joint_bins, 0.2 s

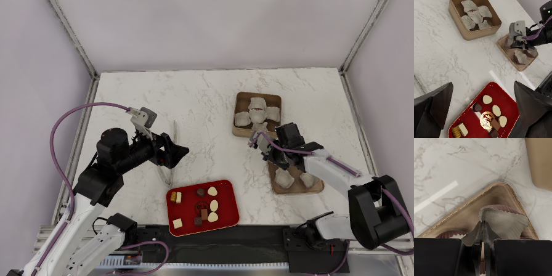R joints 21 77 39 -22 -5 -41, 271 -205 50, 43 27 -86, 84 -48 26, 1. L joints -25 42 46 -22 20 -16, 217 130 273, 66 -69 -30, -58 -72 38, 82. Camera -160 11 969, 49 3 -87, 1 -100 -3

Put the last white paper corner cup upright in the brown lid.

128 134 130 127 128 127 0 104 137 126 115 121 155 223
